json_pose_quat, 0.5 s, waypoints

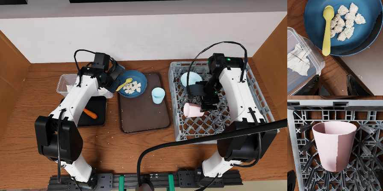R 312 -264 211, -1 12 -99, 100 -1 -2, 91. L 438 143 188, 43 -18 -88, -58 -80 -12, 28. Camera -13 2 849, 50 -1 -87, -3 -100 -1
{"right": {"position": [0.312, -0.264, 0.211], "rotation": [0.047, -0.710, -0.702, -0.036], "gripper": 0.091}, "left": {"position": [0.438, 0.143, 0.188], "rotation": [0.016, 0.919, -0.313, 0.239], "gripper": 0.028}}

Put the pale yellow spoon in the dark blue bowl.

{"done": true}
